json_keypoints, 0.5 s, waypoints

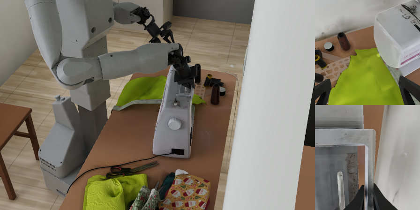R 608 49 297, 26 33 -91, 82 42 39, 11. L 356 239 319, 77 0 -63, 0 -100 1, 89. Base. Camera 1285 -1218 1347, -44 64 -63, 83 56 0
{"right": {"points": [576.0, 9.8, 405.5, 595.0, 42.7, 290.7, 620.2, 55.6, 302.6]}, "left": {"points": [263.2, 239.4, 394.9, 356.3, 184.6, 319.2, 355.8, 294.0, 318.5]}, "base": [0.0, 0.0, 0.000]}

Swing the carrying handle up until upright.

{"right": {"points": [532.8, -11.0, 408.4, 590.0, 40.6, 315.7, 605.0, 48.1, 332.1]}}
